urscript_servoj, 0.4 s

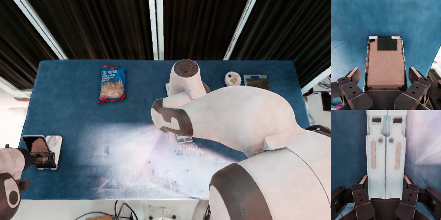R joints 17 34 3 -118 -4 151 143, 554 -48 19, 0 0 -100, -26 97 0, 58. L joints -56 -9 99 -171 21 188 154, 325 440 82, 32 4 -95, -7 100 1, 85. Camera 207 -9 870, 38 2 -93, 7 -100 1
servoj([0.2928, 0.5858, 0.0531, -2.0551, -0.0662, 2.6394, 2.4917]) # right
rq_move(81) # right
servoj([-0.9831, -0.1532, 1.7360, -2.9836, 0.3654, 3.2729, 2.6888]) # left
rq_move(0) # left

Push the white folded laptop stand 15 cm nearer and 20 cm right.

servoj([0.2473, 0.4265, 0.1070, -2.2020, -0.0846, 2.6278, 2.3001]) # right
rq_move(201) # right
servoj([-0.8040, -0.1721, 1.5821, -2.9780, 0.4338, 3.2333, 2.6441]) # left
